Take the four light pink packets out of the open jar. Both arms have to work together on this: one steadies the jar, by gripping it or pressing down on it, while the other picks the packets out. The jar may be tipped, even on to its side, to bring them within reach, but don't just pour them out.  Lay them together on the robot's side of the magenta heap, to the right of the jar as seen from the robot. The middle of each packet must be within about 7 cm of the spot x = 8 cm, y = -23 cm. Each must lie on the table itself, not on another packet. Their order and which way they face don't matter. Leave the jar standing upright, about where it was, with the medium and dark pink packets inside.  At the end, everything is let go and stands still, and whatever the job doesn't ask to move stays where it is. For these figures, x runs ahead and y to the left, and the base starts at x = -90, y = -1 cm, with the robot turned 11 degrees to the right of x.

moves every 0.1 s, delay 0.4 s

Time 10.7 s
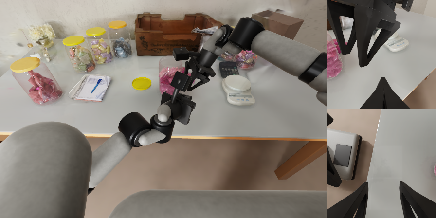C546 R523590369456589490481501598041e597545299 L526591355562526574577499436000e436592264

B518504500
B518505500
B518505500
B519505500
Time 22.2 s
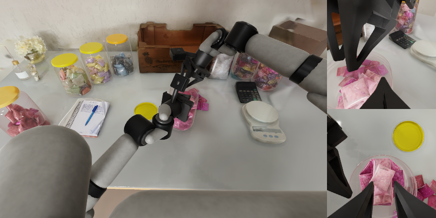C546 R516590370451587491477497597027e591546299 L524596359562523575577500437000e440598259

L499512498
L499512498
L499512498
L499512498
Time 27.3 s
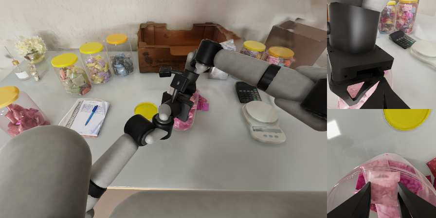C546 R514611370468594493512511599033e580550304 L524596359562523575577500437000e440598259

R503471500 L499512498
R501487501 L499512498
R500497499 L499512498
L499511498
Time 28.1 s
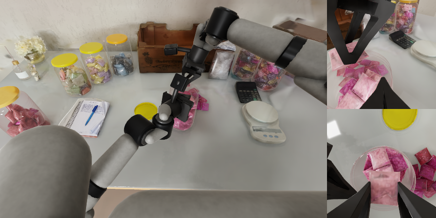C546 R518591372468594495512510599033e583539303 L524596359562523575577500437000e440598259

L499512498
L499512498
L499512498
R510500504500499502500 L499512498
R521499509501499503500 L499512498
R532499514502499505500 L499512498
R536502515502499507500 L498512498
R534504513502500507500 L498512498
R535507512501500506500e516502490 L499512498
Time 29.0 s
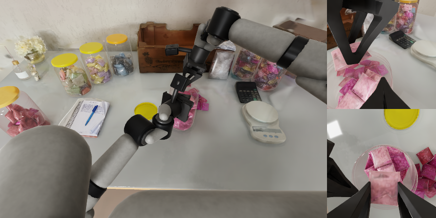C546 R520590372467594494511510599033e584539303 L524596359562523575577500437000e440598259

R535510514502499507500e514503491 L499512497
R537510516503500507500 L499512498
R531519513503500508500 L499512498
R524530509502500509500 L499512498
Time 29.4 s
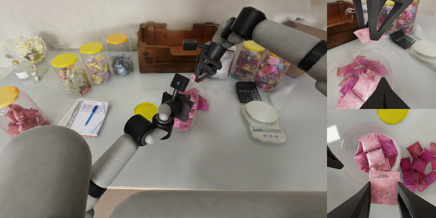C546 R531590376458591496508508599033e592541299 L524596359562523575577500437000e440598259

R520535507502500508500 L498512498
R512537504502500507500 L499512498
R503537502502500506500 L499512498
R498538500502500505500 L499512498
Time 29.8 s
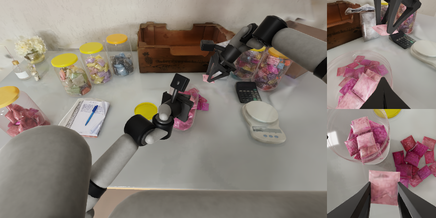C546 R543594381449586498505506600033e596544296 L524596359562523575577500437000e440598259

R494539499502499505500 L499512498
R492538499502500505500 L499512498
R492537499502500505500 L499512498
R492538498502500504500 L499512498
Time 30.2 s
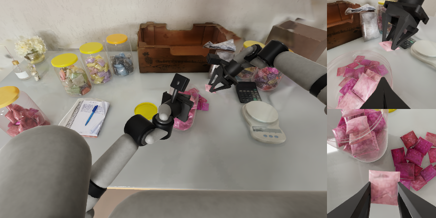C546 R547608382441581498503504600033e596552294 L524596359562523575577500437000e440598259

R494537499501500503500 L499512498
R495533500 L499512498
R496519501 L499512498
R497514502 L499512498
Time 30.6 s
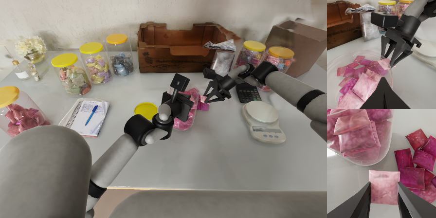C546 R544622380437577499502502600033e594561294 L524596359562523575577500437000e440598259

R500515503 L499512498
R500517502502501501500 L499511498
R499516500 L499512498
R499513501 L499512498
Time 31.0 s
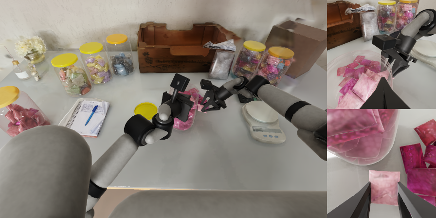C546 R542632379435576498501503600033e590566294 L524596359562523575577500437000e440598259

R500507502 L499512498
R499506502 L499512498
R499508502 L498512498
R500510501 L499511498
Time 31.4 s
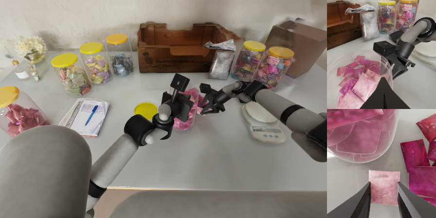C546 R543638380435576499501502600033e587568295 L524596359562523575577500437000e440598259

R500509501 L499512498
R500507501501501501514 L499512498
R499505501501501501514 L498512498
R499504501501501500510 L499511498
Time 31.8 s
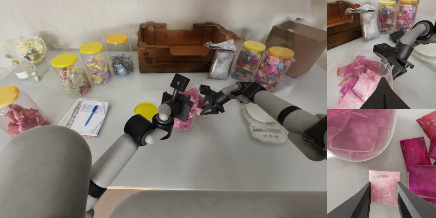C546 R543640380435576499501502600033e586569295 L524596359562523575577500437000e440598259

R500503501 L499512498
R500503501 L499512498
R501503501 L499512498
R500502501 L499512498
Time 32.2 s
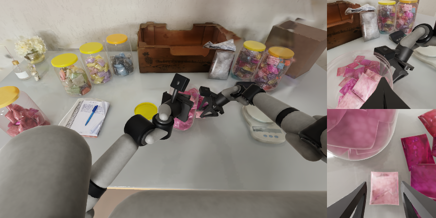C546 R542641380435576500501502600045e585570296 L524596359562523575577500437000e440598259

R500502500 L499512498
L499512498
L499512498
L498512498
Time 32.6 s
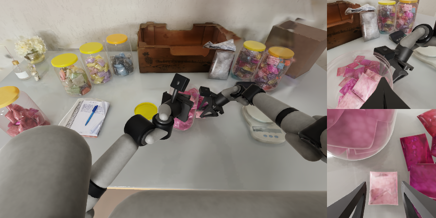C546 R543642380435576501502501600046e585570296 L524596359562523575577500437000e440598259

L499511498
L499511498
R500489501 L499512498
R499479502 L499512498
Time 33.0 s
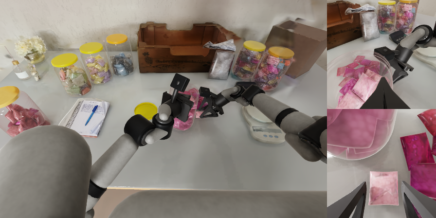C546 R543642380435576501502501600046e585570295 L524596359562523575577500437000e440598259

R501462502500499499500 L499512498
R501449503500498498500 L499512498
R503440504501497497500 L499512498
R503440501501496495500 L499512498
R501443498500496495500 L499511498
R499444498499496495500 L499512498
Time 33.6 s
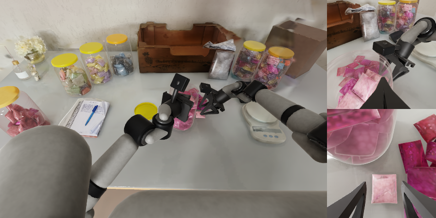C546 R542634380435576501503501600046e589567294 L524596359562523575577500437000e440598259

R492446495500495494495 L499512498
R484447492500494493495 L499511498
R474461487500493494500 L499512498
R470473486500493494500 L499512498
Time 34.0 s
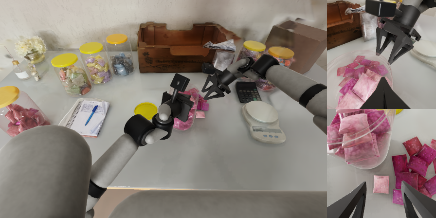C546 R542612381439579499498500600046e595556294 L524596359562523575577500437000e440598259

R470483484499494494500 L498512498
R467491484499495494500 L499512498
R465495485500495495500 L499512498
R465499484500494495500 L498512498
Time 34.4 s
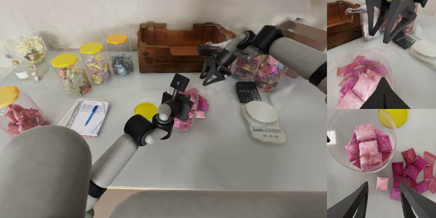C546 R536594379446584496491499600041e595546296 L524596359562523575577500437000e440598259

R474508487500496496500 L499512498
R482512492500498498500 L499512498
R487515494 L499511498
R491515494499499499500e495501502 L499512498
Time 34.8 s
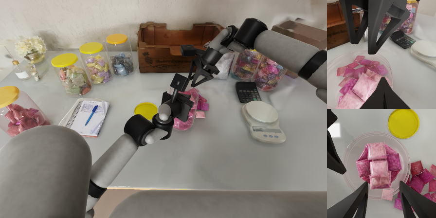C546 R524593373453588491484502599041e592544298 L524596359562523575577500437000e440598259

R493512495e496499502 L499512498
R496508498 L498512498
R498504501 L499512498
R498506499 L499511498
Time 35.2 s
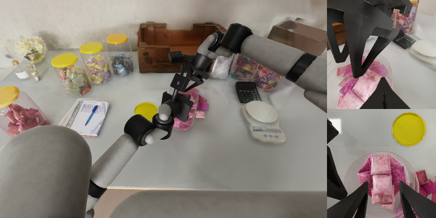C546 R516597370455589490481501598041e589545300 L524596359562523575577500437000e440598259

R498507499 L499512498
R498509498 L499512498
R498510497 L499512498
R498508497 L499512498
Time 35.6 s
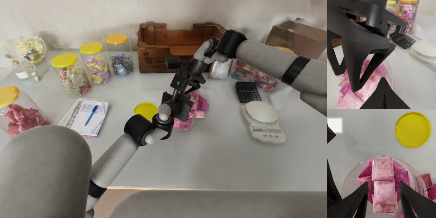C546 R515600370456589489481502598041e588546300 L524596359562523575577500437000e440598259

R499505498 L499512498
R500502498 L499512498
R500502499 L499512498
R500502499 L498512498
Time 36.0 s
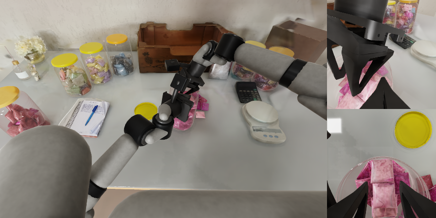C546 R514603370455589489481502598041e587547300 L524596359562523575577500437000e440598259

R500501499 L499512498
R500501498 L499512498
L499512498
L499512498
L499512498
L499512498
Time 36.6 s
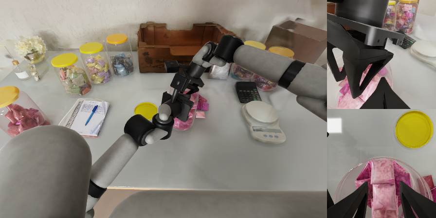C546 R514604369456589489481502598041e587547301 L524596359562523575577500437000e440598259

R499510499500500498500 L499512498
R497519498500500496500 L499512498
R494525497500500497500 L499512498
R493525498 L499512498
R497518499 L499512498
R499511499 L499512498
R500504501500500499495 L499512498
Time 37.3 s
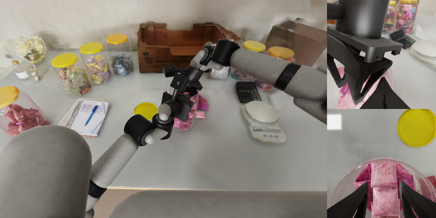C546 R513608369458590489479502598041e586548301 L524596359562523575577500437000e440598259

R500503501500500499495 L499512498
R500503500500500499495 L499512498
R500502499500500500495 L499512498
R500502499500500500495 L499512498
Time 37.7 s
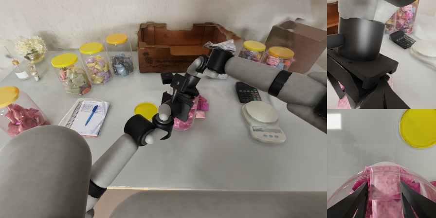C546 R512614368459591489480503598040e584551301 L524596359562523575577500437000e440598259

R500502499500500500495 L499512498
R500502499500500500495 L499512498
R500502499500500500495 L499511498
R500502499500500500495 L499512498
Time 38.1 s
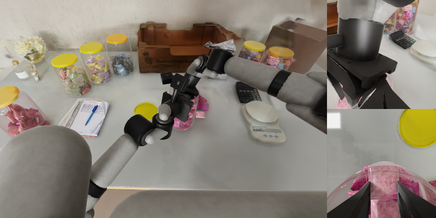C546 R512614368459591490480502598033e584551301 L524596359562523575577500437000e440598259

R500502499500500500495 L499512498
R500502499500500500495 L499512498
R503491500500500500508 L499512498
R506479500 L499512498
